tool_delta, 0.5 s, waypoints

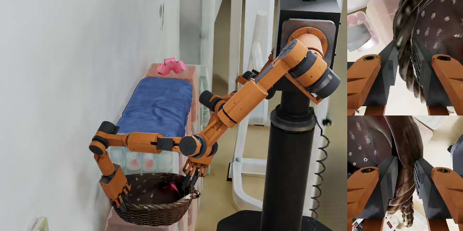R 52 1166 1653, -35 92 -16, 86 39 33, 17. L -167 1162 1531, 20 92 33, 46 -39 80, 16. Camera 1264, 0 47 88, 100 0 0

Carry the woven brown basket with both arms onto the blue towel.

R529427314499494482483 L483580322499507484484
